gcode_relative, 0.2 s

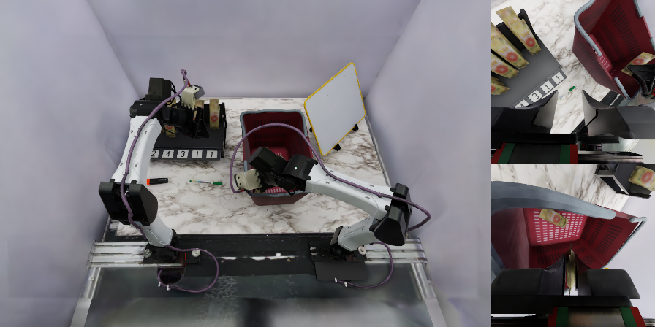R 236 -59 197, 49 23 -84, 80 28 54, 15. L 365 186 265, 41 -62 -67, -61 -73 30, 52. Camera -170 39 957, 50 -1 -87, -1 -100 0

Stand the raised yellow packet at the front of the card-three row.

T1 G91 G1 X-9.0 Y15.3 Z18.8 A-8.2 B-4.2 C11.2 S11.3
T2 G91 G1 X-31.2 Y-40.7 Z20.5 A-5.5 B-0.2 C-10.5 S51.6
